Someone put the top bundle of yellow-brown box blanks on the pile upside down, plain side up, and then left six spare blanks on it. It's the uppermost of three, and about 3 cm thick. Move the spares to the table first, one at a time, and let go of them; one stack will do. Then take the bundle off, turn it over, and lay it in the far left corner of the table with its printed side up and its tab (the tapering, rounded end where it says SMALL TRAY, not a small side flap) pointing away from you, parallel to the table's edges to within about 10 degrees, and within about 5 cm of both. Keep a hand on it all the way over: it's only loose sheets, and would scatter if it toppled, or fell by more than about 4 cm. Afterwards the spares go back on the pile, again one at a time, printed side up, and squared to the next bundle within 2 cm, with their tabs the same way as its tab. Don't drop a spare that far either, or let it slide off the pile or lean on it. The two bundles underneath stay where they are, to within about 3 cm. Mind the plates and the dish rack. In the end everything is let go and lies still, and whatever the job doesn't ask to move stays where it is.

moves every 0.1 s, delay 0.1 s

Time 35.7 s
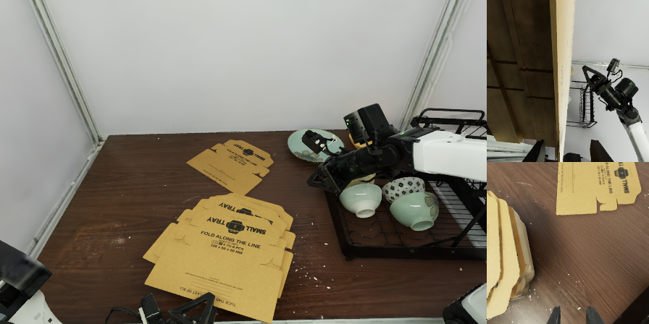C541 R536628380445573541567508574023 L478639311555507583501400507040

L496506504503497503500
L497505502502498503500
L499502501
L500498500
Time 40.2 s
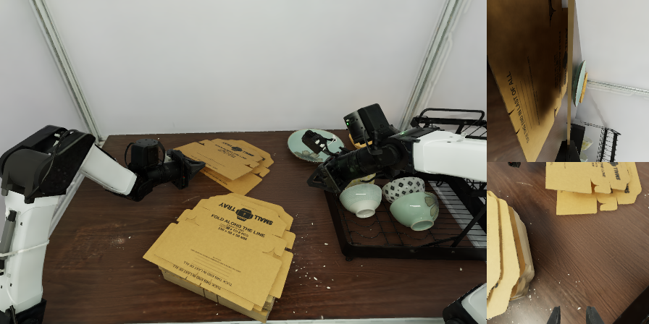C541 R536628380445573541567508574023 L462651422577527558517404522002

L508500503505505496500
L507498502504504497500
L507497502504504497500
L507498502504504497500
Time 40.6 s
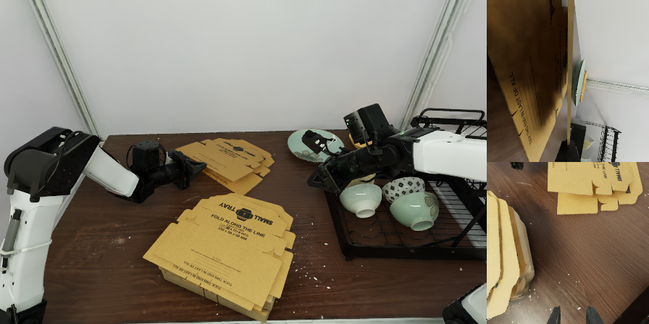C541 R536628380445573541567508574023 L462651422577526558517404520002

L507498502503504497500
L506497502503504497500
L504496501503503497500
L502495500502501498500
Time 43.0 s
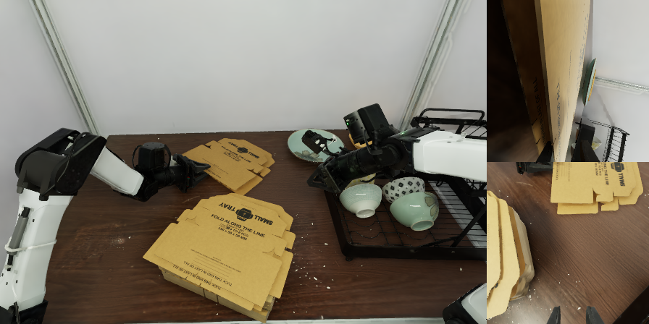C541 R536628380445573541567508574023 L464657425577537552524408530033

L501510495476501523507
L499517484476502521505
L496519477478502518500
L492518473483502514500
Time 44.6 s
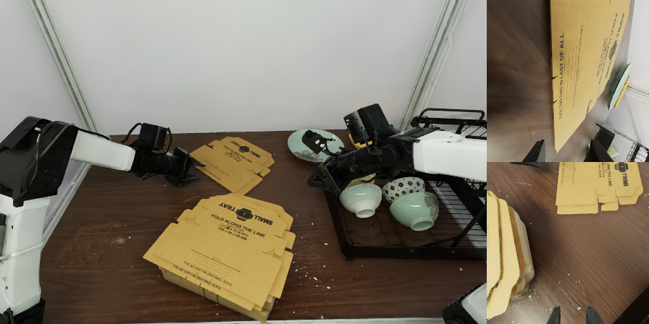C541 R536628380445573541567508574023 L459655418568560542540422547040

L499494496
L500494499
L500498499
L500503499
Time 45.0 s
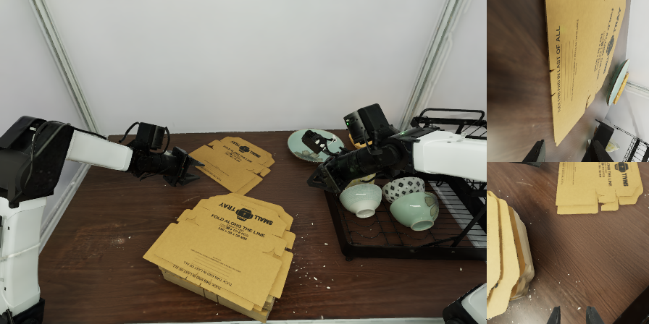C541 R536628380445573541567508574023 L459653417569559542540420545040

L499504499
L499504499
L499504499
L499504499
L499504499
L499504499
L499503500
L500503500
L500502500
R488504502499498499500 L496488498499499500500
R475508503499496498500 L493473495499498499500
R461512506498493497500 L488442497506494496500
R449508509499491498500 L484412500513491492500
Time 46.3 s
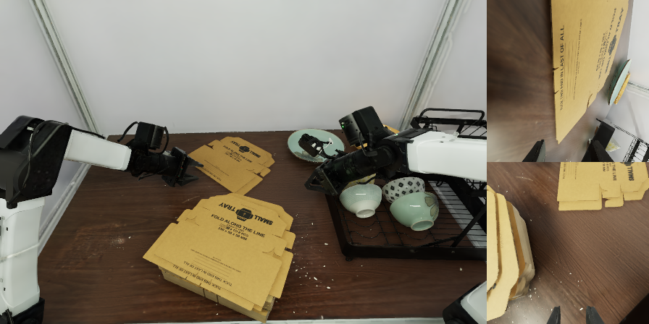C541 R531633380447576536564509576023 L457650416568560542540421546040

R447502513501491499500 L483389494524485486500
R450500514502492499500 L482380489532479482500
R459499511502494499500 L486416463529477483500
R467498509502496500500 L493447445526477483500
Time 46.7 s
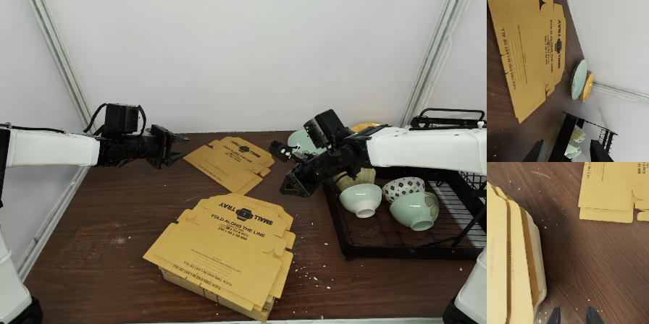C541 R516637383445578530557509582023 L450620409567538564524408530040

R480497506 L499477429521478485500
R489496504 L500490425518478486500
R493499504 L494490429517477488500
R494501504 L490488431517475488500
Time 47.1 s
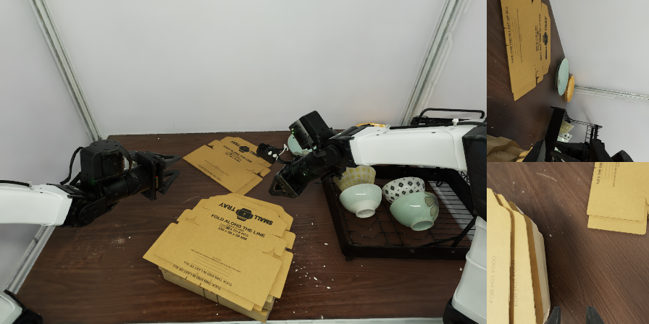C541 R513639383445579528555508583023 L453622381560525576515403520040

R494506504 L490496430513477492500
R495510502 L491507427507479496500
R496511500 L492502428504482495500
R497509499 L492494429504483492500
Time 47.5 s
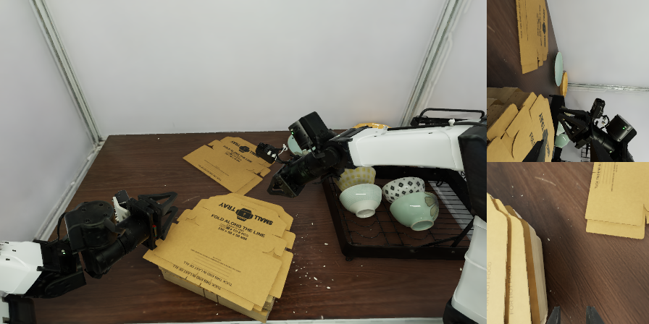C541 R512640384445578530555508583023 L456625352556516581511401512040

R497504500 L500485426500489485500
R497502500 L508483421497494480500
R497501499 L519494420494502480500
R497500499 L528501422493507481500
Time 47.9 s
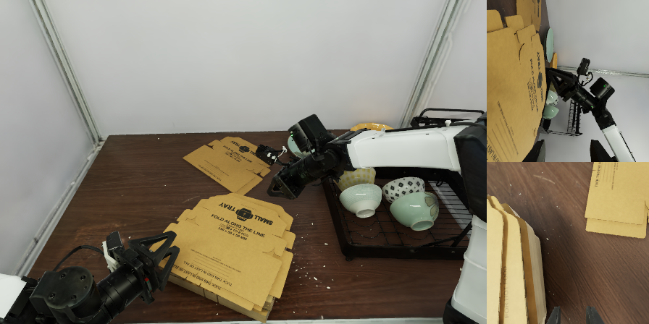C541 R512641384444577530555508583023 L462621324564508577498401512040

R498500498 L523523451496503490500
R498499499 L513540476499499497500
R499498499 L501544497502495504500
R499497500 L495545505504495508500
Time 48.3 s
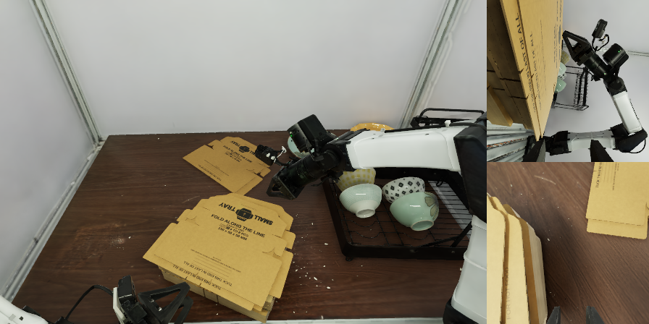C541 R511641384444577530555507583023 L469634311568509572502401511040

R499497499 L493527505503496505500
R499497499 L494512504501496501500
R499497499 L496502504500496498500
R499497499 L496500504500496498500
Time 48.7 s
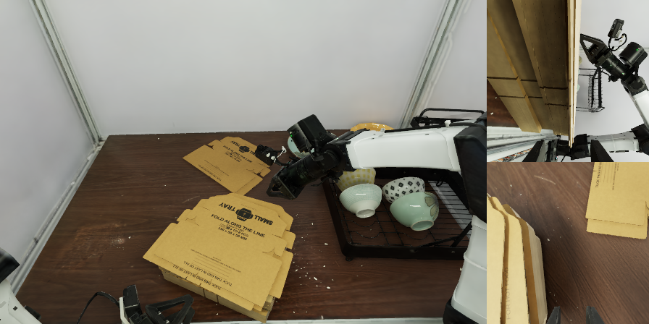C541 R511641384444577530555507583023 L468641311568511573508401508040

R499497499 L496500504500496499500
R499497500 L496501504501496500500
R500497500 L496502503501496500500
R500497500 L497502503
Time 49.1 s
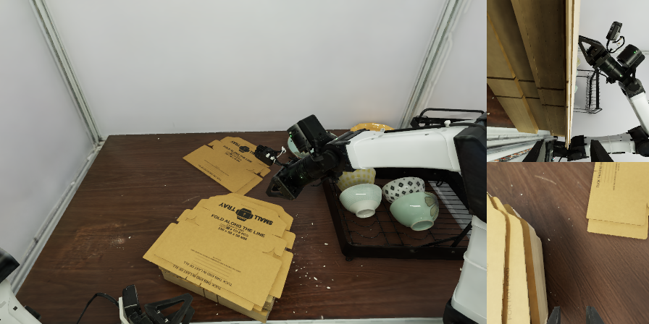C541 R511641384444578530555507583023 L467640312566510574506401509040

R500497500 L498503501
R500496501
R499496501
R499496502 L502500499
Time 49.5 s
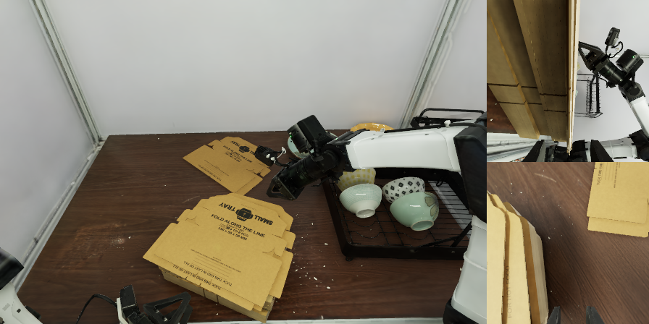C541 R512641384445578529555508583023 L467641312564510576506401508040

R499496502 L502499498
R500498501 L502499498
R500499500 L502499499
L502499499
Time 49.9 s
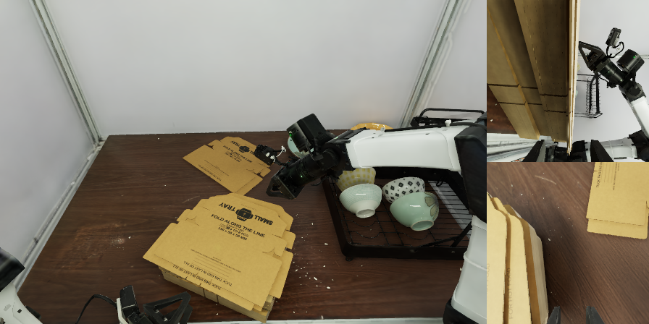C541 R511640384445578530555508583023 L467641312564510576506401508040

L502499499
L502499499
L502499499
R496498497500499500500 L502499499
R493498493500497500500 L502499499
R488498489500496500500 L502499499
R486498486500495500500 L501500499
R485498485500495500500 L501500499
R487498486500495500500
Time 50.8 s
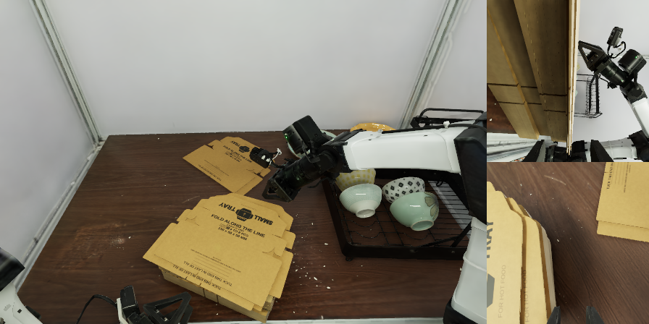C541 R507640380443578527551508585023 L467641312565510576506401508040

R491498491500497500500
R496498496
R498498499
hold
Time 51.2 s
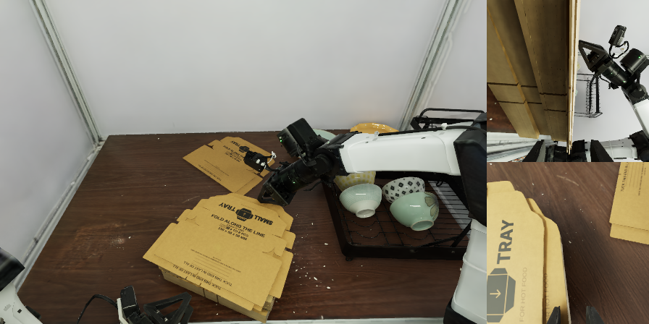C541 R505640378443578526549508587023 L467641312565510575506401508040

hold
R496498495500498500500
R492498491500497500500
R489499487500496500500
R487499485500495500500
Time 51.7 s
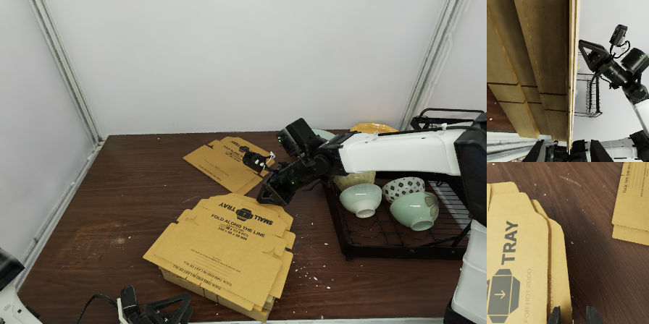C541 R504640376442578524547508588023 L467641312565510575506401508040

R488499485501495500500
R489499486501495500500
R493499490500497500500
R496499495
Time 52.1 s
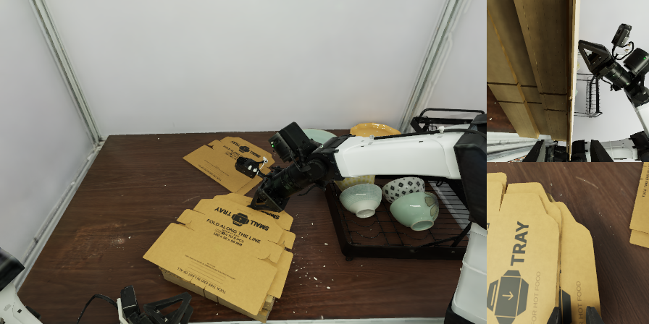C541 R500640372441578521543508590023 L467641312565510575506401508040

hold
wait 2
R496499495501498500500
R493500490501497500500
R489500485500495500500
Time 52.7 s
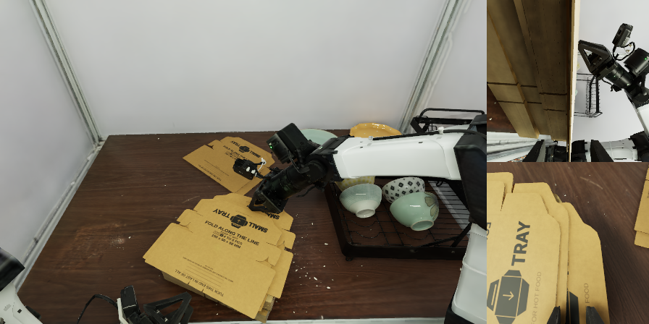C541 R499640371441578521542508590023 L467641312565510575506401508040

R488500483500495500500
R489500484500495500500
R489500484500495500500
R493500489500497500500
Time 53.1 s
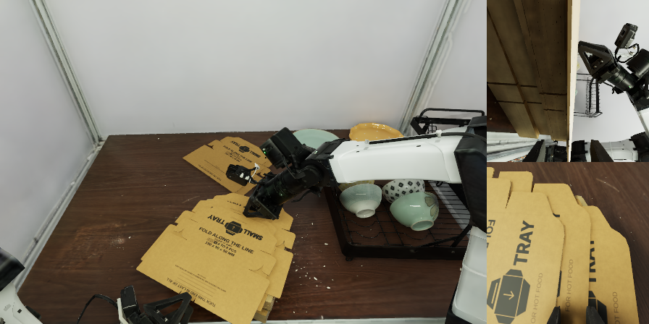C541 R495640366440578518537507593023 L467641312565510575506401508040

R496500493
R499500498
hold
hold
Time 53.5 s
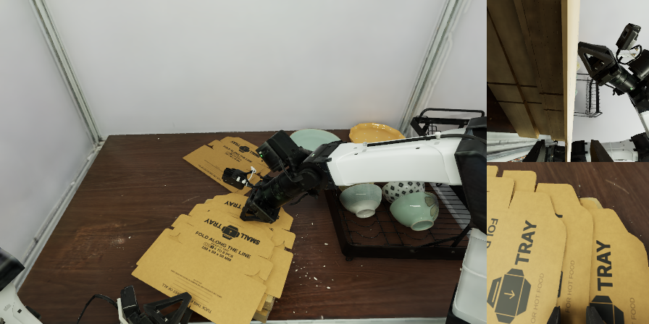C541 R494640364440578517536507593023 L467641312565510575506401508040

R495490504503500503500 L500496500500500500493
R490481508505500506500 L500492500500500500493
R490479508505500506500 L500486499501500500480
R491478507505500506500 L500482499501500500484
R501478514504501505500 L500480499502500500472
